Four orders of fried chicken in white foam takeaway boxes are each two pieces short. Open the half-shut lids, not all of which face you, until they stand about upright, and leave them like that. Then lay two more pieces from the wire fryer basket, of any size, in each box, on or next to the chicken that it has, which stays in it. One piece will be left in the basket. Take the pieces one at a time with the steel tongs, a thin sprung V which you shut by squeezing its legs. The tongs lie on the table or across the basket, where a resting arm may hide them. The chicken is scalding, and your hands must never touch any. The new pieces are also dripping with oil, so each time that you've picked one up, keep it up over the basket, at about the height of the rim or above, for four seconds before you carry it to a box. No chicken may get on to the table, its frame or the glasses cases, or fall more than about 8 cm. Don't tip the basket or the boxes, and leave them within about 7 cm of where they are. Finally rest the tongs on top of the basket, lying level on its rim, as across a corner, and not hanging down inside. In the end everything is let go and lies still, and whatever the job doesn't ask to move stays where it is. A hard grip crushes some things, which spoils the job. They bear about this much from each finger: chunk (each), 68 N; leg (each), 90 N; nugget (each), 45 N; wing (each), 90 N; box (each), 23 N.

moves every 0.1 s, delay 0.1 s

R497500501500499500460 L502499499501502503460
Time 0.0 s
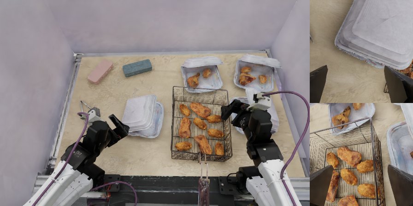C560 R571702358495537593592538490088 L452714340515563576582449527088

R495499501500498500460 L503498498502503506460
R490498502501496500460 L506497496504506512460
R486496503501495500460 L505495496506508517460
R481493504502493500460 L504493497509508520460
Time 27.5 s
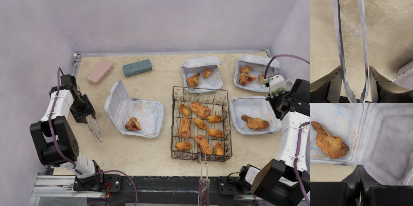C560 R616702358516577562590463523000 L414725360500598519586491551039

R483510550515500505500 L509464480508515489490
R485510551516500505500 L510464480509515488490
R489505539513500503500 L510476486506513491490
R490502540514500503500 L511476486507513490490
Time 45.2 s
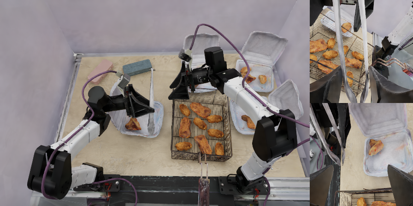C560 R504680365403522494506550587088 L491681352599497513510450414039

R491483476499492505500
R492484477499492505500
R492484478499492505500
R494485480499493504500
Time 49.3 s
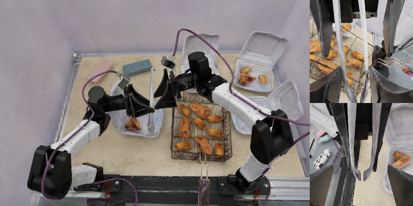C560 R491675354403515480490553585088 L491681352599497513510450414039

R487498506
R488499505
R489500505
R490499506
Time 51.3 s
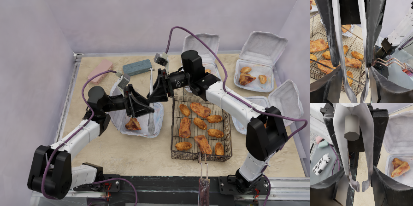C560 R485674356403515481492553584035 L491681351599497513510449414039

R500501501 L499499499501500499540
L489498498500500499540
R501502498 L480498498499501500512
R501501498 L468497497498500500508
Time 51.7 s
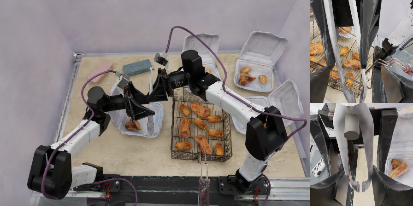C560 R484674357403515483493553584035 L491680352599496513510451413082

R501501498 L460494496
R507498497501499499490 L457488495498496499500
R513495497503500498490 L457483495498493499500
R513495497503501498490 L469486494497495499500
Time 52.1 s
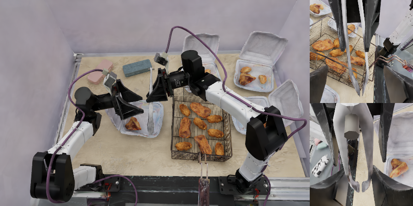C560 R484674357403515483493554584035 L479677353598496518514452413087

R522488495505502496490 L470485497496492498500
R531479495509504496490 L469486501494490497500
R536474495511505495490 L466485505494488497500
R542469495514505495490 L463483507495485497500
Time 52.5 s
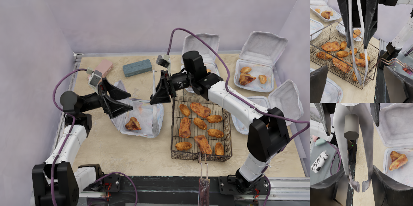C560 R490675356403521485499552585035 L467671355595493530524453415087

R546471494515506493490 L464483506495485496500
R548478493514506492490 L465482507495485496500
R551485491514506490522 L465481508496485496500
R552488490514506490522 L466481509496485495500
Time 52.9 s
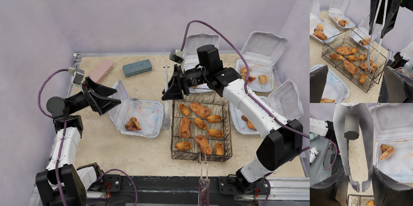C560 R503668356404528495507540591036 L456667358589492545536450421087

R553491489514506489519 L465478509497485496500
R554492488514506489500 L464475510498484496500
R554493488515506489500 L464474510499484496500
R552494487514505490500 L466475510499484496500
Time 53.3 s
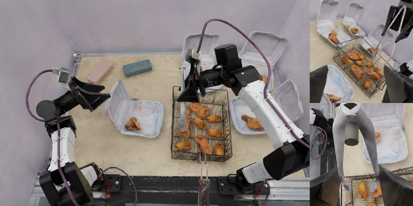C560 R515667356407537505517530594058 L447663361582491557545448427087

R552497487514504490500 L466476511499484495500
R551500487514504490500 L466476512499483495500
R540500488512503491500 L471480511498486494500
R536505487511502492500 L473482511497486493500
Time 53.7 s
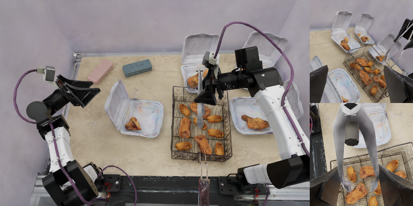C560 R533667355412545518527514595058 L437657363572489569555449434087

R533511487510501492500 L473483511497487493500
R531522488507501494500 L475484510497487493500
R527531489505501496500 L477485509497488494500
R520539489503499499500 L483490508497491494500
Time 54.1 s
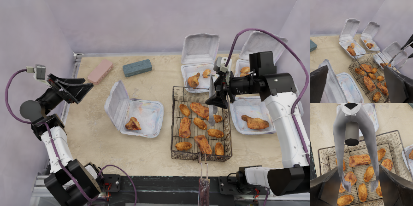C560 R542671354416548525531504595058 L432655365566488575559446440087

R514539491502498502500 L488492506498493496500
R510532495504497504500 L491493505499495497500
R504517497505496505500 L491493504500495498500
R501510497506496506500 L492492503500495498500
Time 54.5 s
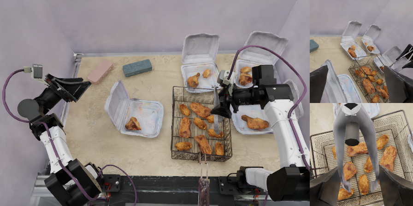C560 R547684352418551525533506594058 L431654366564488576559444442087

R499506495506496506500 L492492504500495498500
R500508494505497506500 L493493503500496498500
R500507493504497506500 L496496502
R499504494504497506500 L498498501
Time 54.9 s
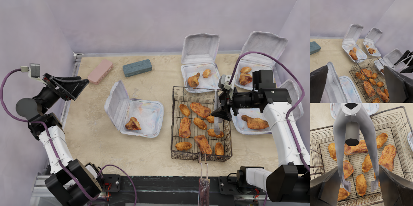C560 R548690352417549526532503595058 L429653367561487578560443444087

R498501494503497506500
R497500494502497506500
R497501494502497506500
R498503493502497506500
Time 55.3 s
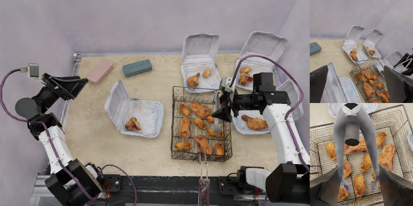C560 R549692353416548527531502595058 L428653367560487579560443444087

R498503493501497506500
R498500493501497505500
R497497493501497505500
R496496493501497505500
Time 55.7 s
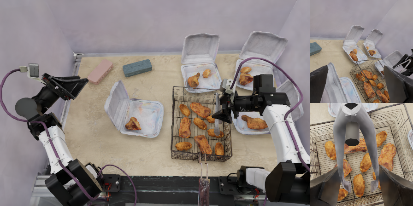C560 R549693353416547527531501595058 L428653367560487579560443444087

R496496493500498505500
R496496493500498506500
R496496493500498506500
R496497493500498505500
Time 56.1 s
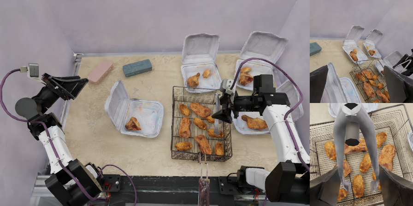C560 R549693352415546526530502595058 L428653367560487579560443444087

R497496495501498503500
R498497496
R499499497
R500501498
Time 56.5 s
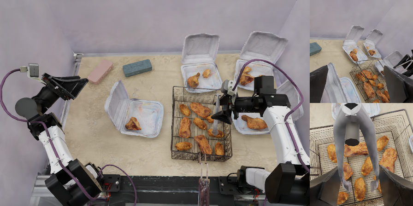C560 R548692351413543526529500596058 L428653367560487579560443444087

R500502498
R500502498
R501502499
hold
hold
